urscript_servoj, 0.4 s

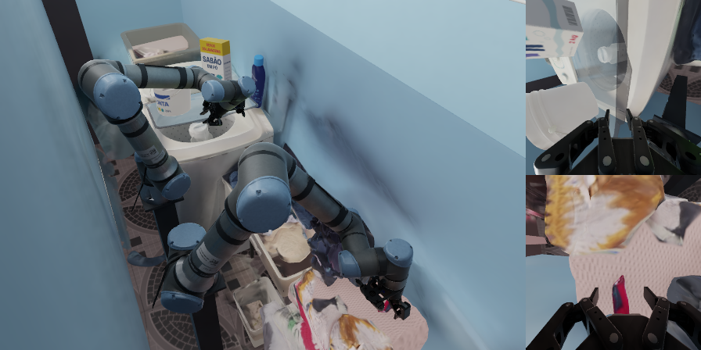R joints -114 -122 -105 -36 92 150, 514 -598 178, 12 -1 -99, -10 99 -2, 87. L joints -76 -74 -126 -88 133 0, 267 352 417, -39 61 -69, -3 -76 -65, 36. Camera -124 -990 1306, 33 67 -66, 89 -45 0
servoj([-1.9896, -2.1298, -1.8342, -0.6365, 1.6063, 2.6128]) # right
rq_move(2) # right
servoj([-1.3209, -1.3002, -2.1953, -1.5360, 2.3299, -0.0037]) # left
rq_move(151) # left

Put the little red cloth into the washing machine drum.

servoj([-1.9901, -2.1396, -1.8333, -0.6273, 1.6054, 2.6124]) # right
rq_move(0) # right
rq_move(154) # left
